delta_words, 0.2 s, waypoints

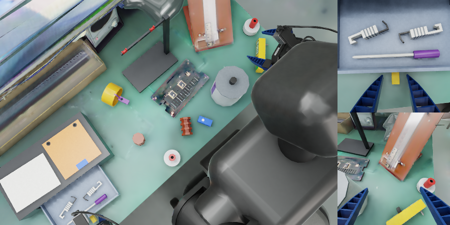R 314 1048 445, -68 59 43, 53 0 85, 102. L -261 1171 -163, -28 89 37, 81 1 59, 45. Camera 1202, 0 98 19, 100 0 0

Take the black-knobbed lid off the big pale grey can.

L right 1 up 17 near 1 tipaway 0 open 1
